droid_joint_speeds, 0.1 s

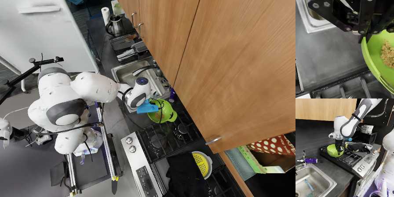R joints -31 2 38 -148 -21 149 -48, 444 43 343, 4 -14 -99, 95 -30 8, 4. Camera 293 -342 1357, 17 42 -89, 93 -37 0

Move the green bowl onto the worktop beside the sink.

[0.22, 0.35, -0.06, 0.10, -0.62, 0.10, 0.23, 1.00]
